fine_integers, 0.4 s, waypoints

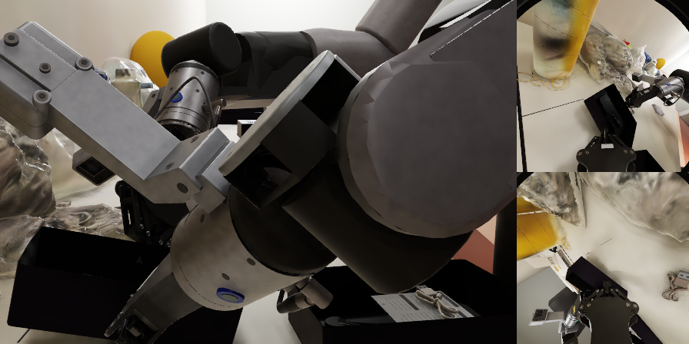R 511 146 45, 27 64 -72, -66 -43 -62, 0. L 511 286 53, 32 -79 -52, -60 -59 53, 0. Camera 497 713 228, -17 -97 -18, -99 17 0
51109,14596,4500,-21670,9840,271,0,51057,28573,5336,21367,-5575,7501,0

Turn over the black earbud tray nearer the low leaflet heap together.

50848,15818,3507,-21849,9985,607,0,51034,27415,3973,21355,-5203,7003,0
